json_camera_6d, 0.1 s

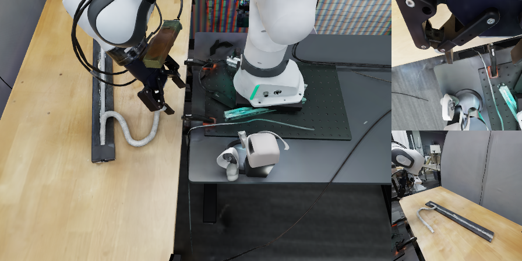R -46 -79 782, 57 58 58, 29 -80 52, 88. Camera 867, 0 -45 -89
{"arm": {"position": [-0.046, -0.079, 0.782], "rotation": [-0.772, 0.124, 0.623, 0.290, -0.804, 0.520], "gripper": 0.088}}

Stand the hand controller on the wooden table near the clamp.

{"arm": {"position": [-0.030, -0.040, 0.796], "rotation": [-0.695, 0.123, 0.708, 0.358, -0.795, 0.489], "gripper": 0.088}}
